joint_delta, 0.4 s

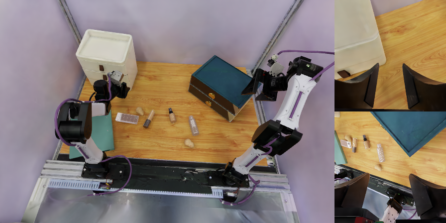R joints -27 99 116 -92 -38 -19, 313 -359 302, 45 45 -77, 6 -88 -48, 85. L joints 3 97 40 40 26 10, 451 260 129, 88 -40 -25, -42 -91 -5, 46. Camera -182 6 949, 51 1 -86, 5 -100 3

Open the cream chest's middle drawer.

L574487477544496458501
